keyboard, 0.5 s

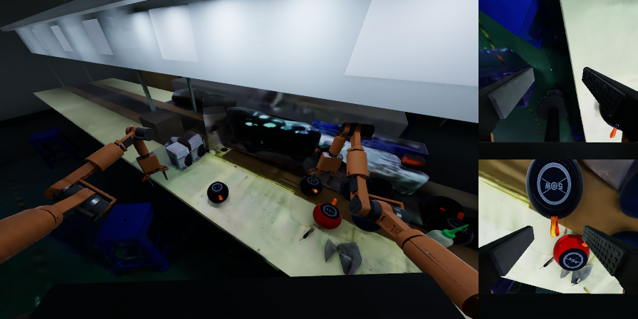R 417 632 549, 0 100 0, 98 0 -19, 71. L -468 642 584, 0 100 1, 76 0 65, 70. Base. Camera 789, -2 64 77, 100 3 0

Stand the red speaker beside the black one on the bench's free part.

R> d72 f2 s67 e31 L> z2
